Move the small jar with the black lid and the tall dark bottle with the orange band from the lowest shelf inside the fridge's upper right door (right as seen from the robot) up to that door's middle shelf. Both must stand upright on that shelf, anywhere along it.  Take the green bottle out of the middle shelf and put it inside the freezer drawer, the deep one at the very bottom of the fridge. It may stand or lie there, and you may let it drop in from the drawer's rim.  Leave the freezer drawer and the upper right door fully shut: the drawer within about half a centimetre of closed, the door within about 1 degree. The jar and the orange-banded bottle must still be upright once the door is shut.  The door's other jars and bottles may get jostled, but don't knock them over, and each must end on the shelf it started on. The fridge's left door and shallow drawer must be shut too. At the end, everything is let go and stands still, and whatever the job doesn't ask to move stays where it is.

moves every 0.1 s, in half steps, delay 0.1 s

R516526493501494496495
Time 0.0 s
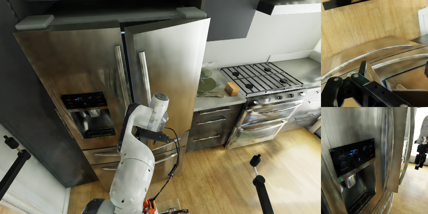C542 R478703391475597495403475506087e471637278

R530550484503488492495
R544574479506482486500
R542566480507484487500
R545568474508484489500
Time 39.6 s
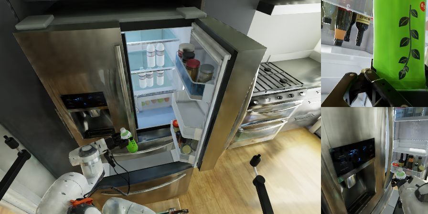C542 R451714411578520560437522574060e436645271

R476560482506500500490
R476562482507502501490
R472570483507500501490
R480556486507502501490
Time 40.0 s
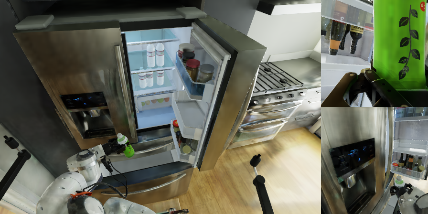C542 R445724409575522562434521572060e435644276

R480558486507502501490
R479560487507502501490
R470570487507500501490
R476552493508502500490
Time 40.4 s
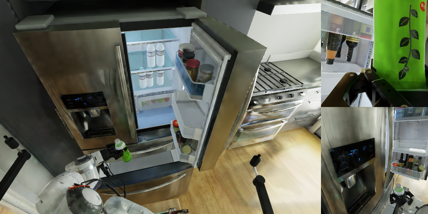C542 R440735406574523564432520571060e433643281

R473554496508500500490
R469556497508500503490
R465564496508498503490
R473548499508500500490
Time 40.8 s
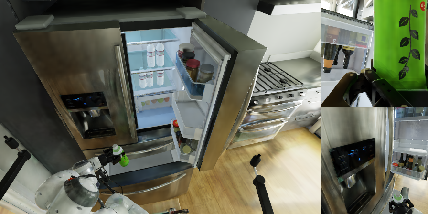C542 R434746404572524565431518570060e428644287

R473552501508500500490
R470558502510498501490
R467570502508498503490
R476556504510498501490
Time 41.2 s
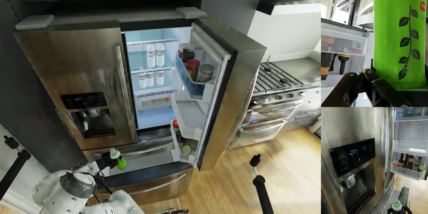C542 R428755403570526567429517568060e421647291

R476560510511498500490
R475564514513496499490
R469576517513496499490
R479562518513498496490e412590475
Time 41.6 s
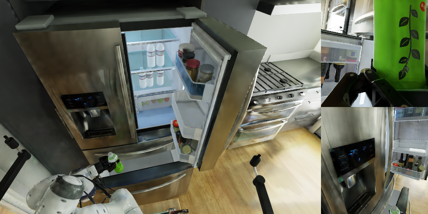C542 R422765402568527569427515566060e413654290

R480566526514498497490e411598479
R477570531514496497490
R473580535514494500490
R482566533513496499490
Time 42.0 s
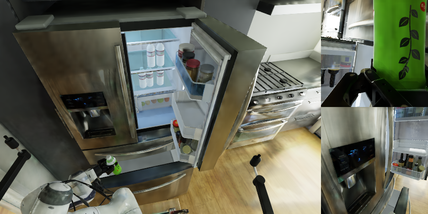C542 R417775403566525571425514564060e403664289

R485568538513498499490
R485572544513498499490
R480582548514496500490e435620503
R487568541511498500490e446606500
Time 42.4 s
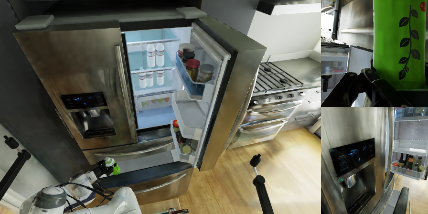C542 R412785407563524574423512562060e395675289

R489570545513498499490
R486572548513496499490
R487576550513496501490
R489582557510498501490
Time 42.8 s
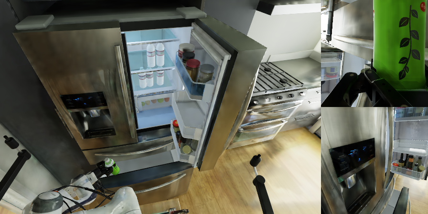C542 R408795412561522576421511560060e389688291

R493580558510500501490e468616527
R499566552510502501490e475600523
R499558550508502500490
R502550544507502499490
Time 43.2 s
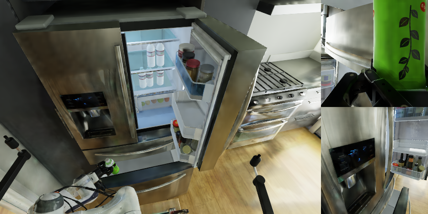C542 R406805418560521577420509560060e385700294

R502546538
R504538535
R509528528e494546517
R513522524e496542510
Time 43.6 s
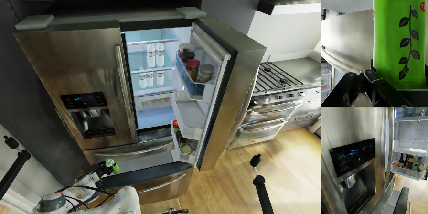C542 R404812422560520577420509560060e384707296

R514520517
R514518517
R514518517
R516518516
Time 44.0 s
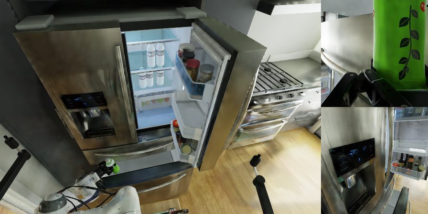C542 R403815423560520577420508560060e384711297

R517518514
R518512513501504499527
R518506513503504500527
R518502510503504500527
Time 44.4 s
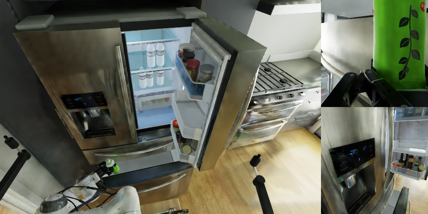C542 R403817424560520578420509559067e383713298

R518500510503504500520
R518502507503504500511
R518504504
R518504504
